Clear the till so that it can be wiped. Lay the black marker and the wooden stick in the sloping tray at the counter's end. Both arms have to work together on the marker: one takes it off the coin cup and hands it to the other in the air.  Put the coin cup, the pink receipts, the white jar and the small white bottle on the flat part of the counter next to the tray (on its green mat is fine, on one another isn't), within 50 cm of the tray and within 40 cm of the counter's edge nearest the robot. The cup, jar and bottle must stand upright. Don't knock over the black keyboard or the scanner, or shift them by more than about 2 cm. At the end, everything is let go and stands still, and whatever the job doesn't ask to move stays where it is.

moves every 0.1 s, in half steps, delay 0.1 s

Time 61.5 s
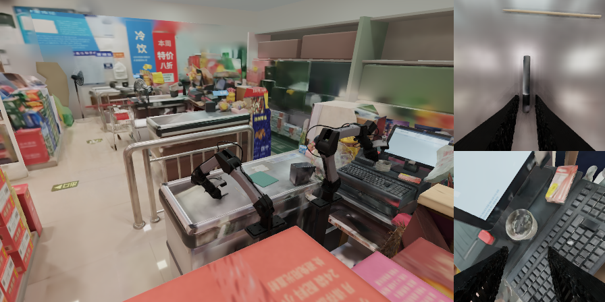C522 R727641579568574503465536414063 L489711582550581531551501414028

R554506444489540488500 L481442491
R557512444488542487500 L476434486497496500500
R560512441486544485500 L475424482
R554510447489540485500 L476426486
R551516447491536487500 L479426484499496499500
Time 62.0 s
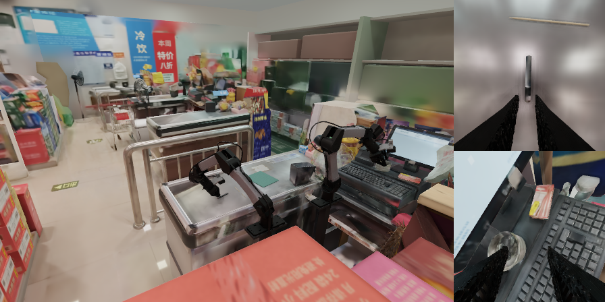C522 R735644570568572484450530419063 L486707581550581530552500415028

R546510452492532486500 L484428482
R543512455492530486500 L485430484
R537518463492526488500 L486434485
R531516469493522490500 L489440485497498500500
R525514471495520491500 L492444486
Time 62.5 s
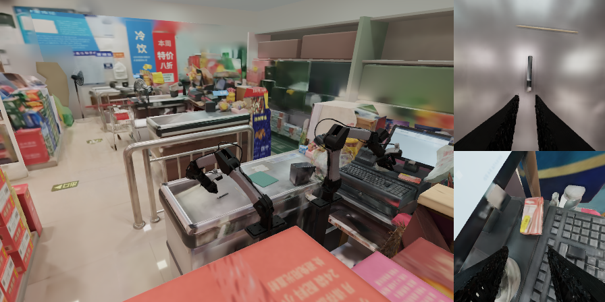C522 R744649562566568468438526426063 L482699579550581531553499415028

R518512475496518493500 L493450487
R513512479497514494500 L492452488
R510508485499512493500 L489450488
R510510485499510493500 L488448490500496503500
R509512486499510496500 L488450487
